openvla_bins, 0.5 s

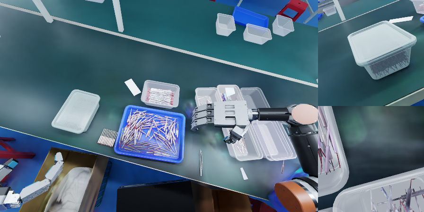R 271 124 594, 29 51 81, 68 49 -55, 113, tips -101 -43 147, -146 -177 140, -116 -193 138, -88 -211 136. L -462 196 441, -10 -70 71, 99 -3 11, 107, tips -104 45 145, -136 173 142, -106 187 141, -75 199 139. Camera 631, 10 -42 -90

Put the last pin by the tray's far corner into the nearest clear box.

127 116 135 128 148 129 224 128 130 128 124 123 126 124 123 126 124 122 126 128 128 128 128 128 128 191 128 128 128 128 128 128 128 128 128 128 128 128
